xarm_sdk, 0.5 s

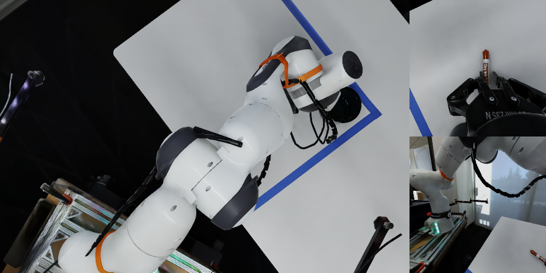R 607 -126 15, -25 32 -91, 80 59 0, 33. Camera 264 -68 1533, 9 4 -100, 49 -87 1
arm.set_servo_cartesian([606.5, -126.5, 14.7, -179.7, -24.0, 126.3])
arm.set_gripper_position(316)

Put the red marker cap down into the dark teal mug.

arm.set_servo_cartesian([604.3, -128.4, 19.1, -179.9, -23.9, 126.8])
arm.set_gripper_position(321)
